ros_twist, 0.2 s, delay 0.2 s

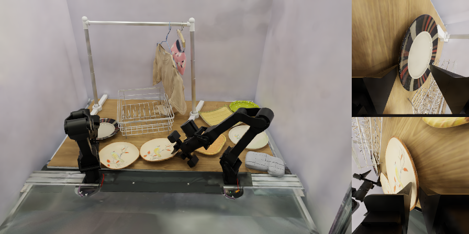R 139 -50 33, 33 65 -69, -31 -61 -73, 8. L 279 364 40, 74 5 -67, 67 4 74, 70. Camera -813 -78 822, 85 2 -52, 2 -100 0

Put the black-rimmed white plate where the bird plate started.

right_twist: {linear: {x: 0.000, y: 0.000, z: 0.000}, angular: {x: 0.00, y: 0.00, z: 0.00}}
right_gripper: {position: 0.000}
left_twist: {linear: {x: -0.014, y: -0.003, z: -0.001}, angular: {x: 0.01, y: 0.00, z: -0.03}}
left_gripper: {position: 0.031}
